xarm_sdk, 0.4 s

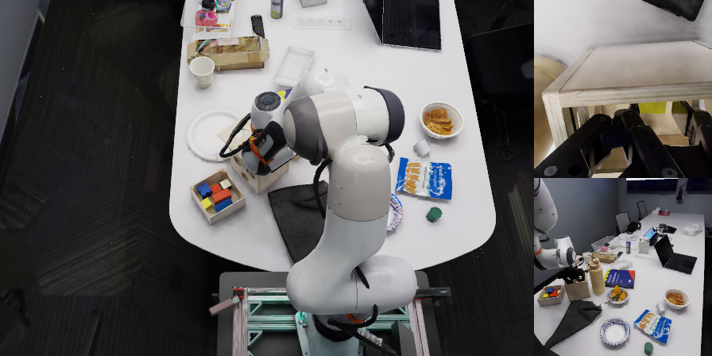R 497 169 92, 4 1 -100, -61 79 -1, 36. Camera -234 173 1378, 46 -1 -89, 0 -100 1
arm.set_servo_cartesian([496.6, 169.3, 92.5, -179.2, 2.1, -142.5])
arm.set_gripper_position(354)

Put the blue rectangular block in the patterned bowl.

arm.set_servo_cartesian([489.6, 169.0, 139.9, -179.8, 0.2, -142.5])
arm.set_gripper_position(352)
